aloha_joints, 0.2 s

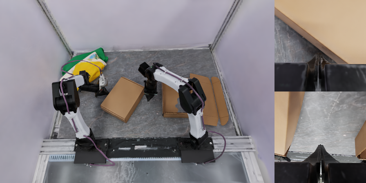R joints 38 118 96 -66 -7 43, 269 -41 87, -6 12 -99, -9 -99 -11, 0. L joints 9 113 66 -46 57 92, 343 235 39, 10 -83 -54, -99 -14 3, 0. Camera -163 -2 982, 48 3 -88, -1 -100 -4
[0.157, 1.976, 1.154, -0.797, 0.990, 1.602, 0.00, 0.657, 2.066, 1.672, -1.154, -0.119, 0.755, 0.00]

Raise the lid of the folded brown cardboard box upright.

[0.160, 1.977, 1.159, -0.807, 0.984, 1.607, 0.00, 0.665, 2.036, 1.655, -1.115, -0.035, 1.013, 0.00]
